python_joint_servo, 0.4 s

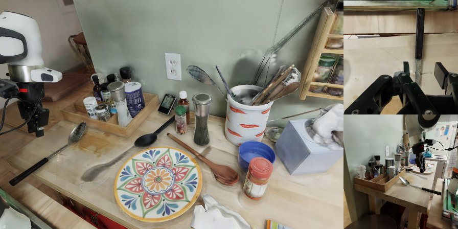R joints 10 -27 12 -163 14 119 11, 231 119 135, -34 1 -94, 2 100 0, 42. Camera 35 -540 528, 68 44 -58, 49 -87 -8
arm.servo_j([0.168, -0.479, 0.215, -2.848, 0.248, 2.074, 0.193])
arm.gripper.move(0.042)

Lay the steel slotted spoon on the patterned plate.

arm.servo_j([0.202, -0.472, 0.245, -2.909, 0.298, 2.161, 0.225])
